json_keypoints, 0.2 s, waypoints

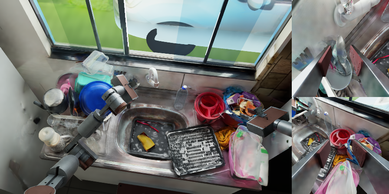R 538 -357 321, 58 49 -65, 64 -77 -1, 41. L 704 213 179, 66 -25 -71, -65 -66 -37, 34. Camera -7 43 1299, 50 7 -86, 14 -99 0
{"right": {"points": [468.6, -416.1, 398.3, 518.8, -333.5, 320.8, 558.1, -380.6, 320.4]}, "left": {"points": [625.2, 242.6, 264.4, 686.7, 194.8, 169.2, 721.7, 230.3, 189.1]}}

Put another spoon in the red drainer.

{"right": {"points": [468.6, -416.2, 398.3, 518.7, -333.5, 320.8, 558.4, -381.0, 320.4]}, "left": {"points": [626.8, 243.1, 262.9, 688.6, 195.0, 168.0, 724.0, 231.0, 188.4]}}
